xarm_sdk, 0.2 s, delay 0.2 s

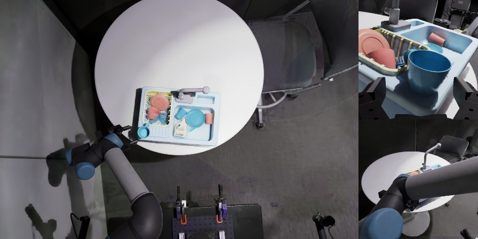R 555 303 138, 34 -91 -25, -90 -39 19, 70. Camera 413 88 1475, 15 -1 -99, -5 -100 0
arm.set_servo_cartesian([554.6, 302.6, 137.8, 143.0, -71.5, -31.2])
arm.set_gripper_position(700)

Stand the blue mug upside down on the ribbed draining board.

arm.set_servo_cartesian([554.1, 301.9, 131.5, 141.2, -78.6, -33.0])
